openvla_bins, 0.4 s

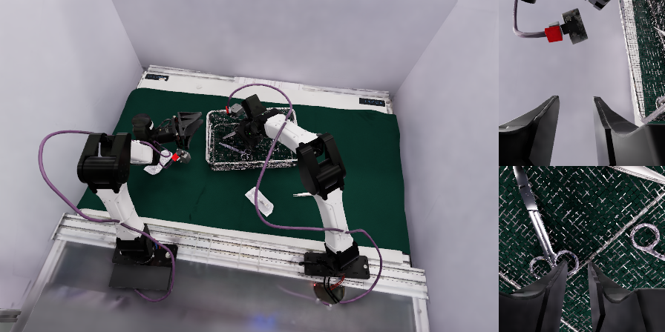R -4 -84 1061, -37 13 92, 67 -65 36, 20. L -176 -162 962, 97 -22 13, 0 50 87, 33. Camera 932, 0 -48 -88

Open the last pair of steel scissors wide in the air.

128 128 127 128 128 128 58 128 128 128 128 128 128 99
